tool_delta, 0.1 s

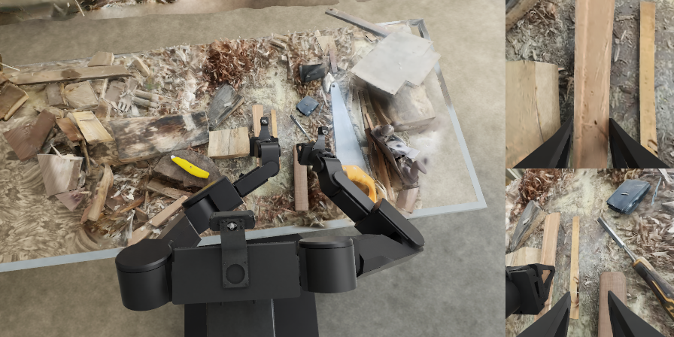R 160 1179 438, -34 68 65, 91 40 6, 38. L 10 1257 483, -16 85 50, 99 14 7, 36. Camera 1292, -1 96 29, 100 1 0

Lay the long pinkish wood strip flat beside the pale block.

R500500500500500500501 L499500501500500501464
